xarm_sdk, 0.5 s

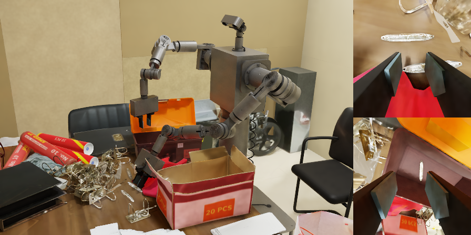R 458 -161 203, 0 0 -100, -94 -33 0, 41. L 582 161 40, 55 15 -82, 25 -97 -1, 33. Camera 942 1680 934, -32 -88 -34, -94 34 0
right.set_servo_cartesian([457.6, -160.5, 203.1, -179.9, -0.1, -70.6])
right.set_gripper_position(420)
left.set_servo_cartesian([582.5, 160.9, 40.3, -179.4, -35.0, 14.0])
left.set_gripper_position(343)

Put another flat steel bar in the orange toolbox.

right.set_servo_cartesian([457.6, -160.6, 203.2, -179.9, -0.1, -70.6])
right.set_gripper_position(407)
left.set_servo_cartesian([583.1, 159.2, 38.4, -179.4, -26.8, -3.5])
